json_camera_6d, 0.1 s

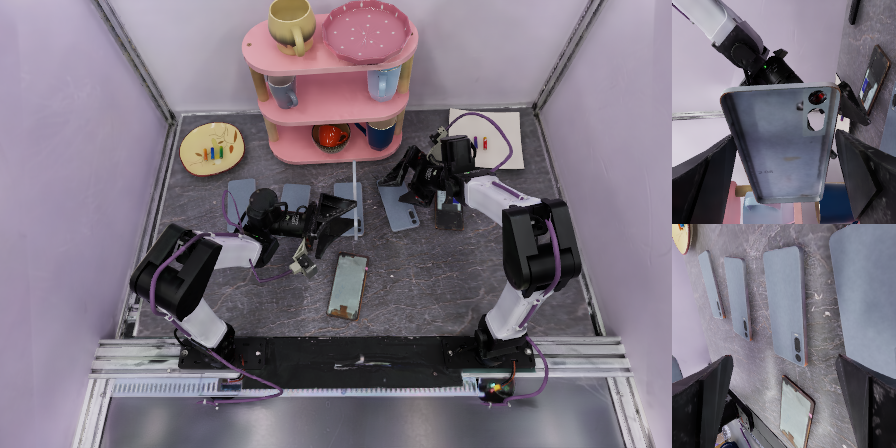R 147 -90 1031, -64 -13 76, 66 41 62, 83. L 31 -17 896, 99 11 -11, 5 44 90, 80. Camera 989, -4 -46 -89
{"right": {"position": [0.147, -0.090, 1.031], "rotation": [0.394, -0.902, 0.175, 0.664, 0.411, 0.624], "gripper": 0.083}, "left": {"position": [0.031, -0.017, 0.896], "rotation": [-0.149, 0.890, -0.431, 0.049, 0.442, 0.896], "gripper": 0.080}}

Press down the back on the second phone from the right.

{"right": {"position": [0.127, -0.108, 0.986], "rotation": [0.431, -0.873, 0.229, 0.421, 0.419, 0.805], "gripper": 0.085}, "left": {"position": [0.031, -0.017, 0.896], "rotation": [-0.149, 0.891, -0.429, 0.050, 0.441, 0.896], "gripper": 0.067}}
